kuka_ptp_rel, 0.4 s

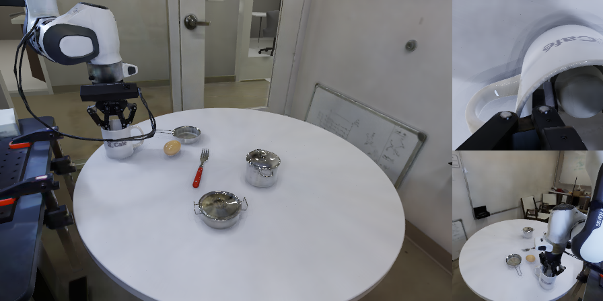R joints 30 32 0 -150 10 182 -62, 346 190 72, 0 0 -100, -99 13 0, 35. Camera 321 -595 464, 39 76 -52, 90 -42 5

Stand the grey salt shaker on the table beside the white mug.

PTP_REL {A1 0.05, A2 -1.09, A3 -0.01, A4 -0.64, A5 -0.01, A6 -0.25, A7 0.04}
GRIP(0.0)
